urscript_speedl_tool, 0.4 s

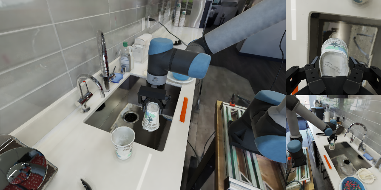R 66 425 449, 0 100 0, -97 0 25, 61. Camera 532, 3 61 79, 100 -5 0

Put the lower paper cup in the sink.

speedl(in_tool([0.001, 0.003, 0.236, 0.00, 0.00, 0.00]), a=5)
rq_move(72)
